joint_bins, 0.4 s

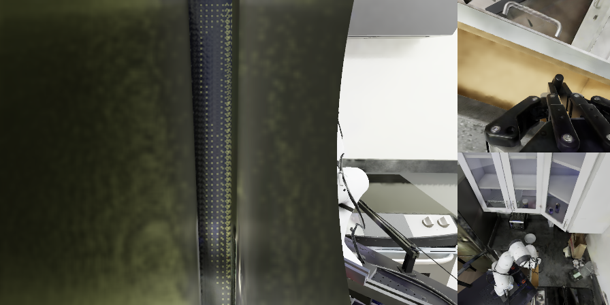R joints -15 27 -2 -150 -56 179 62, 381 -47 -27, 2 -3 -100, 41 91 -2, 13. Camera -346 808 785, 69 -64 -34, -68 -74 0

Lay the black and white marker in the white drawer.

217 170 56 128 165 183 163 0
